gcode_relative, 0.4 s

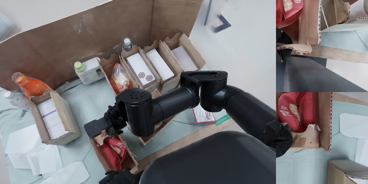R 298 118 160, -5 37 -93, 99 14 0, 0. L 109 114 138, 8 -51 -86, -99 -15 0, 3. Camera 156 47 921, 31 -15 -94, -43 -90 0

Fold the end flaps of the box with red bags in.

T1 G91 G1 X-1.1 Y-0.4 Z-6.6
T2 G91 G1 X-0.3 Y-0.4 Z0.2 A0.0 B0.0 C0.0 S18.1
